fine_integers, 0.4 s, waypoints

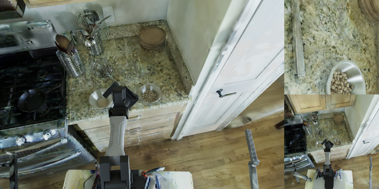R 403 -53 109, 79 -17 -59, 34 -67 65, 43. Camera -88 -86 966, 52 -1 -86, -2 -100 0
40268,-5311,10874,22722,8680,10304,4258

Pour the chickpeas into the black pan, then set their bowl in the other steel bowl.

40952,-6046,12332,22431,8233,10744,4372
